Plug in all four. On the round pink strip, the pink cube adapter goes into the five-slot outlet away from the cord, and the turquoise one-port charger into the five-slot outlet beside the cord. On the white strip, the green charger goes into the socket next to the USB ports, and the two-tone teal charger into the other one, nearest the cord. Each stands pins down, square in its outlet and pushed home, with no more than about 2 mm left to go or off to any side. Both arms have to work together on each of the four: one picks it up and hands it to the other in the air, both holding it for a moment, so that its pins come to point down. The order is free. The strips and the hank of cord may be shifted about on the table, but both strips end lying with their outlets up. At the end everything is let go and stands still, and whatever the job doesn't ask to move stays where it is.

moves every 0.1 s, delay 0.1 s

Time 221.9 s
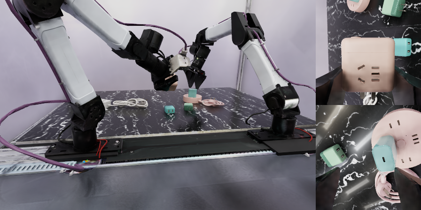C517 R546550484459591498561529574079 L512535443559546566510577438057

R492459480485523508500 L504463534534489503490
R493456482486524508500 L505460533534489502490
R493455483486524508500 L505457532535489501490
R494455483486523508500 L504455530535489500490
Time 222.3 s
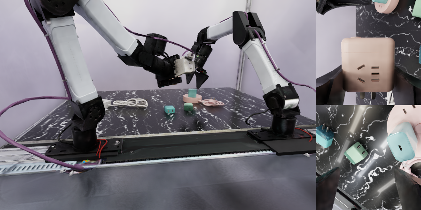C517 R544546479453588493573543552079 L515530450555530578507591459057

R494458482484523507500 L504455528535489500490
R494460482483523506500 L503456525534489500490
R494461482483522506500 L502457522533489499490
R494460482483522506500 L500458518529490497490
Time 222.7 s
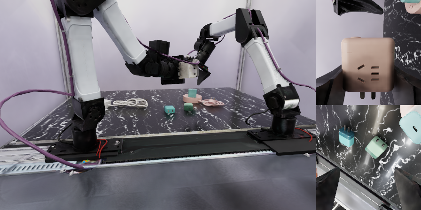C517 R542539476448585490580553527079 L519525458551512585503599484057

R494459482482522506500 L499457515526491496490
R495459481481522506500 L497459511521492494490
R495461481480522505500 L496462508516493493490
R496463481479521505500 L495469507511493493490
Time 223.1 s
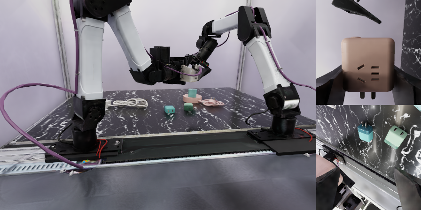C517 R540532473442580488581559501079 L520521460550498587501600502057

R495464481479521504500 L494474506508493494490
R495464481479520504500 L495478506507493494490
R496464481478520504500 L495480506506493495490
R496463482478520504500 L496483505505494495490
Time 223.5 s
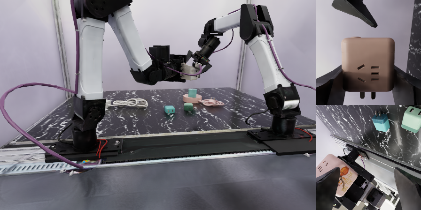C517 R538527470437576485577558474079 L520518461548493587503600507057

R496464483478520504500 L497490503503496497490
R496465484477520504500 L498497501
R496465484477519504500
R496466485477519504500 L502503499
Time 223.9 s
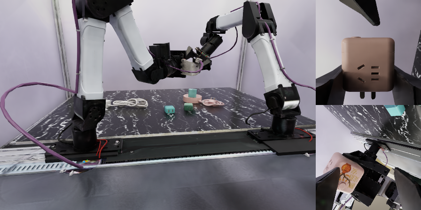C517 R536521468432571482568552449079 L518514462543487589506599511057

R496467485477519503500 L502503499
R496468485476518503500 L503502499
R495468486476518503500 L502502500
R495470487475518503500 L501501500
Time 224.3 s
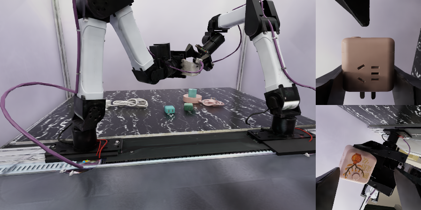C517 R534516466428566480556540428079 L519514462543487589506599511057

R495473487475518503500 L501501500
R494475489476517503500
R493477490477516503500
R491481493483512503500
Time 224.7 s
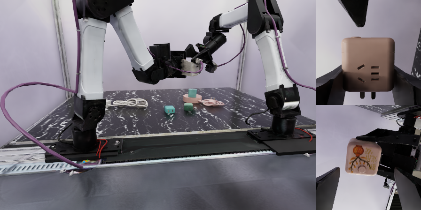C517 R533513464424561477543520412079 L519514462543487589506599511057

R490485493489508503500
R490487493494505503500
R490488492497503503500
R489486491499501503500
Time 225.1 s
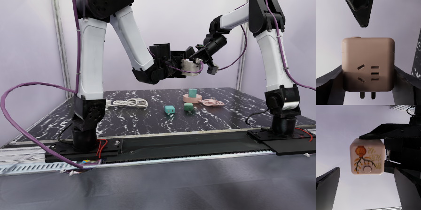C517 R532513465422558477533508406079 L519514462543487589506599511057

R491485491
R494484492
R496485492
R497485491
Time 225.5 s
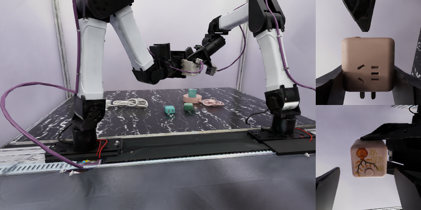C517 R530513465421557477532506406079 L519514462543487589506599511057

R497485491
R497485490
R498486491
R498490493
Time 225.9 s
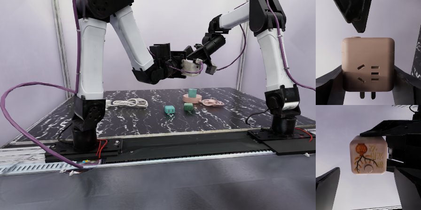C517 R529511464420556477532508406079 L519514462544488589506599511057

R500497497
hold
R501503500
R500503500
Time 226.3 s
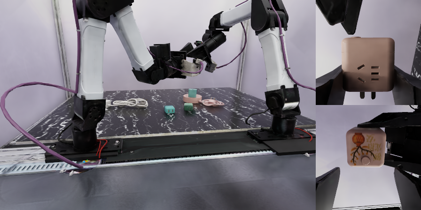C517 R529509463420555478533510406079 L519514462544488589506599511057

R500503501
R500503501
R500503501
R500503501
R500503501
R500503501
R500503501
R492509500498500500500
R486514499
R484515499
R483514500
R485510503501500502500
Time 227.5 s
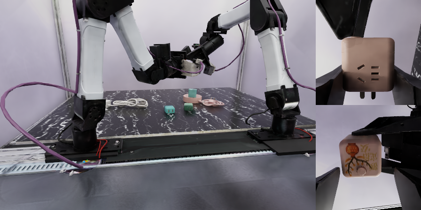C517 R526512461421555475534505406079 L519514462544488589506599511057

R487509504
R488507504
R491505504
R491506503
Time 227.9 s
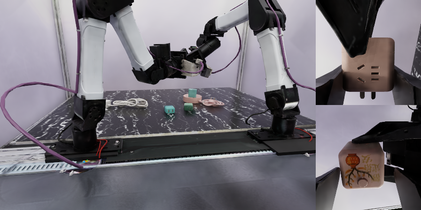C517 R523515460421555474534505406079 L519514462544488589505599511057

R491505503
R490506502
R490505502
R492503503
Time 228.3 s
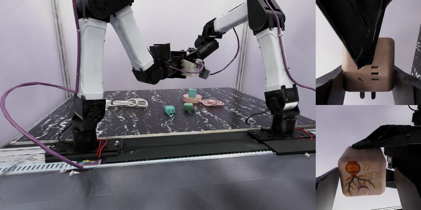C517 R521516460420555474534504406079 L519514462544488589505599511057

R495501504503500501500
R497500504503500501500
R498501504503500501500
R498501504503500501500
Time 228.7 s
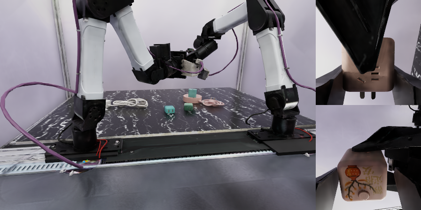C517 R520517460420555474534504406079 L519514462544488589505599511057

R498501504503500501500
R498501503
R498501502
R499501501
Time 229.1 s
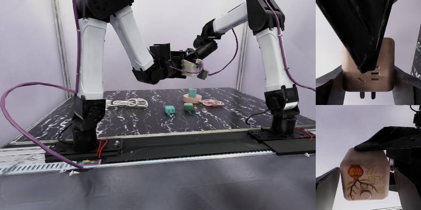C517 R519516460420554475534507406079 L519514462544488589505599511057

hold
hold
hold
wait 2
R500501500499500500460
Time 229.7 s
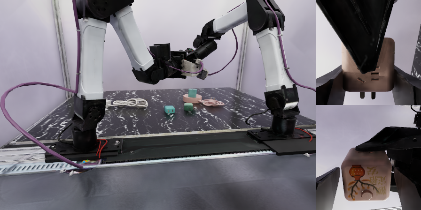C517 R519516461420554475534507406079 L519514462544488589505599511057

R500501500499500500460
R500501500500500500460
R500501500500500500460
R500501500500500500460
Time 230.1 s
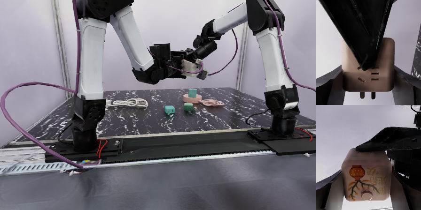C517 R519517461420554475534507406057 L519514462544488589505599511057

R500500500500500500460
hold
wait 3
L500500500500500500530
L500500500500500500530
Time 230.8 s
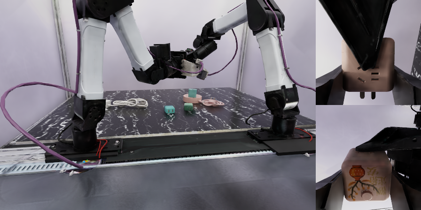C517 R519517461420554475534507406057 L519514462544488589505599511057

L500500500500500500528
hold
R500496500
R500496500
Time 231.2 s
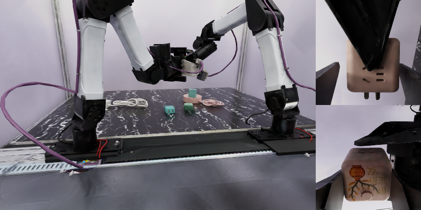C517 R519518460420554475534506406057 L519514462544488589506599511086

R500496500
R500496500
R500496500
R500496500 L493502487
R500496500 L487505473
R500496500 L486506471
R500496500 L484507467498498495473
R500496500 L481508469496496490473
R500497500 L479511473493493483480
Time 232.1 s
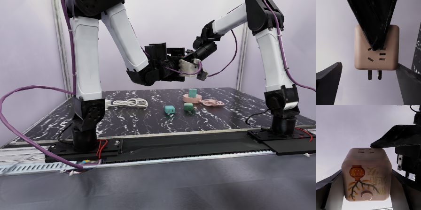C517 R519518460420554474534506406057 L516515454545488589507599511069

R502498503 L480503478493491476500
R503499505505500498490 L481503486491489472500
R504499507508499497490 L479509488489489472500
R506500511514498494490 L478512488488489472500
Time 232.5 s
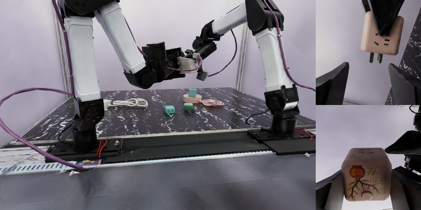C517 R519518460421555475534506406057 L512513447537483592525597507059

R507501513519496492490 L478512488488489472500
R511506516521494489490 L479513488488489472500
R514510518522493487490 L480515488488490473500
R517515521522492485490 L480517488488490474500
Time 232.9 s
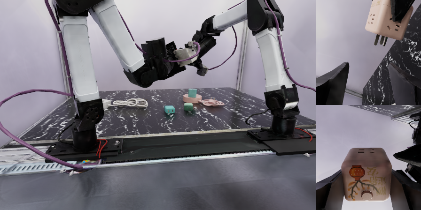C517 R520516464425564484538522410057 L507512444523482596550586504059

R520522523520492483490 L480519488487490475500
R524528525519492481490 L481521488486490476500
R526529526519491480490 L482523488486491477500
R528528526519491480490 L483523488486491478500
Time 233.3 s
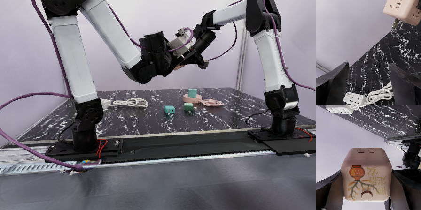C517 R524518470434575496547536420057 L502511441510484598573568504059

R528527527519490479490 L484523489486491478500
R530527528518490479490 L485523489486491479500
R531528529518490478490 L485521489486491479500
R533529529517489477490 L486520489487491479500
